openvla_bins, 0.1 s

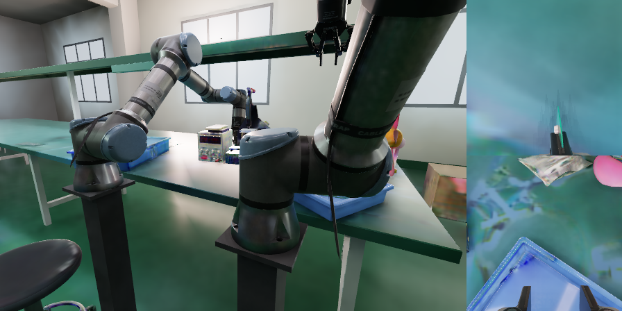R 297 -293 689, 21 75 62, 88 13 -45, 40. L 17 -46 1262, -8 100 -1, 96 7 -27, 2. Camera 302, 0 -97 -25

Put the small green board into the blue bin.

128 128 128 128 128 128 116 129 125 131 128 128 128 0
